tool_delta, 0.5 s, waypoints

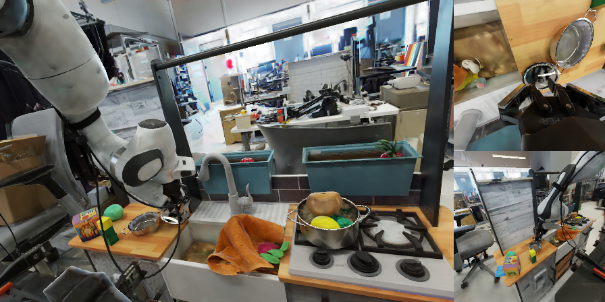R -260 394 656, -16 94 30, -81 -30 51, 41. Camera 537, -6 31 95, 98 20 0

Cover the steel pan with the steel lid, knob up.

R500501498500500500459
